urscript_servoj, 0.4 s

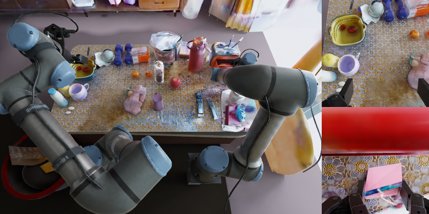R joints -101 -115 -113 -30 91 -5, 555 -524 17, 20 -3 -98, -12 -99 1, 52. L joints -45 -53 -111 -84 70 41, 375 337 418, 49 0 -87, -2 -100 -2, 88. Camera -183 -45 1019, 49 0 -87, 0 -100 0
servoj([-1.7664, -2.0061, -1.9734, -0.5275, 1.5864, -0.0915]) # right
rq_move(105) # right
servoj([-0.7918, -0.9293, -1.9322, -1.4675, 1.2242, 0.7186]) # left
rq_move(0) # left

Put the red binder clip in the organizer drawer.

servoj([-1.7679, -1.9661, -1.9597, -0.5812, 1.5869, -0.0930]) # right
rq_move(221) # right
